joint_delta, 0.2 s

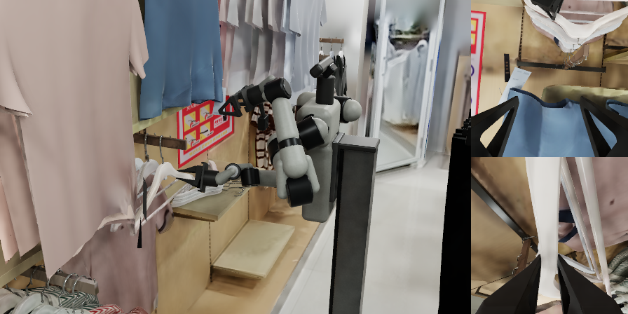R joints 3 -10 -72 -99 110 -59 -13, 431 220 257, 98 21 4, -7 47 -88, 23. L joints 27 70 125 -142 31 -60 -88, 246 222 521, 90 -2 -43, -1 100 -8, 89. Camera -392 1670 929, 37 -87 -34, -92 -39 0

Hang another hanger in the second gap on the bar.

R498499499501500497504529 L500500500500500500500499
